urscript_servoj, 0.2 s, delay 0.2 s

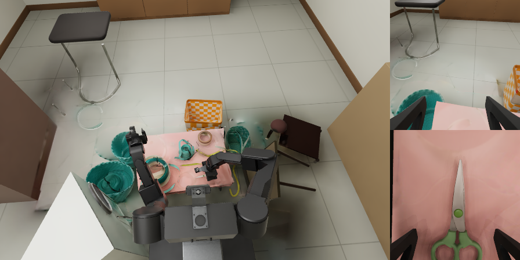R joints -62 29 100 -86 -49 34 47, 365 -70 26, -6 24 -97, 98 20 -1, 82. L joints 27 -2 19 104 0 -11 -58, 549 332 309, 94 17 -29, 18 -98 0, 63. Camera -161 7 1383, 54 -1 -84, -6 -100 -3
servoj([-1.0850, 0.5031, 1.7472, -1.4923, -0.8579, 0.5878, 0.8185]) # right
rq_move(46) # right
servoj([0.4785, -0.0424, 0.3377, 1.8186, 0.0077, -0.1835, -1.0143]) # left
rq_move(95) # left

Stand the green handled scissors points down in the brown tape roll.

servoj([-1.0542, 0.6165, 1.6966, -1.4538, -0.7547, 0.6941, 0.5007]) # right
rq_move(9) # right
rq_move(92) # left
